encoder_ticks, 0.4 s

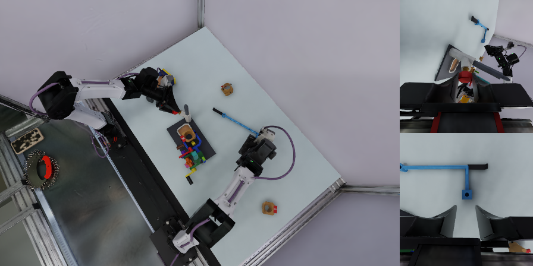R joints 11 121 90 -22 -9 -9, 500 -181 62, 55 27 -79, 41 -91 -3, 50. L joints -1 83 37 0 37 -61, 321 176 109, 56 -61 -57, 42 -38 82, 32. Camera 217 -169 955, 15 21 -97, 81 -59 0
2169,3429,3072,1800,1942,1949,50,2039,2993,2469,2051,2464,1349,32

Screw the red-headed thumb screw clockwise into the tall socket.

2169,3429,3072,1800,1942,1949,51,1977,2959,2515,2000,2408,1878,0
